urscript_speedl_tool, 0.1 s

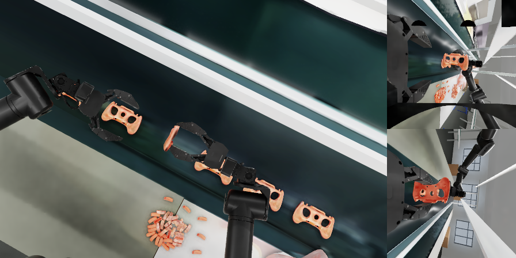R -61 871 108, -89 8 45, 44 -10 89, 62. L -193 901 142, 80 45 -40, -44 -1 -90, 105. Camera 1050, 0 99 14, 100 0 0

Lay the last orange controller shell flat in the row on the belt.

speedl(in_tool([0.021, -0.017, 0.019, -0.12, 0.28, 0.15]), a=5) # right
rq_move(171) # right
speedl(in_tool([0.029, -0.004, 0.056, -0.02, 0.07, 0.03]), a=5) # left
rq_move(6) # left
